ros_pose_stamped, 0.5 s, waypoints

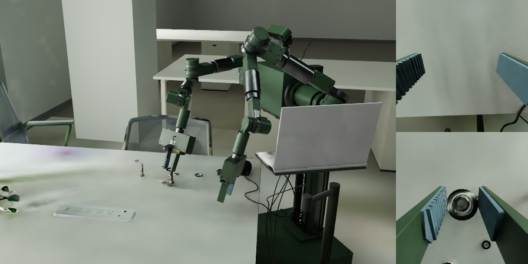R 593 129 86, 36 20 -91, 49 -87 1, 36. L 460 402 70, 27 -1 -96, -65 -74 -18, 86. Camera 1033 1675 827, -32 -88 -34, -94 34 0
right_pose: {position: {x: 0.5933, y: 0.1294, z: 0.0865}, orientation: {x: -0.945, y: -0.251, z: -0.202, w: 0.051}}
right_gripper: {position: 0.0357}
left_pose: {position: {x: 0.4600, y: 0.4020, z: 0.0703}, orientation: {x: -0.923, y: 0.361, z: -0.130, w: 0.045}}
left_gripper: {position: 0.0858}

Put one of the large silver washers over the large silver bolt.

right_pose: {position: {x: 0.5930, y: 0.1293, z: 0.0764}, orientation: {x: -0.945, y: -0.250, z: -0.204, w: 0.053}}
right_gripper: {position: 0.0252}
